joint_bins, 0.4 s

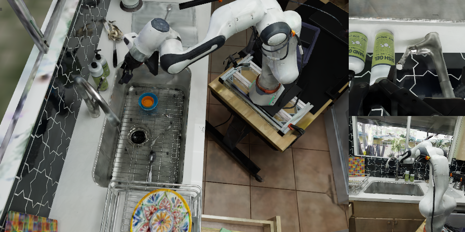R joints -27 12 -6 -100 0 147 11, 640 -405 464, 46 -32 -83, 67 74 9, 87. Camera 951 300 1492, -31 -34 -89, -75 66 0

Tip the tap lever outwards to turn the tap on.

129 125 128 125 125 127 130 254
